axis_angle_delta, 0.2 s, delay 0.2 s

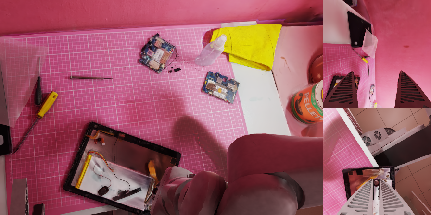R 323 12 56, 3 6 -100, -85 52 0, 14. L 360 254 180, 93 -2 -36, 36 -1 93, 119. Camera 370 124 739, 21 -21 -96, -16 -97 18

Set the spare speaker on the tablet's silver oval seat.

right position: -3.3 1.2 -1.8; rotation: 0.14 -0.07 -0.99 1.1; gripper: 1.0
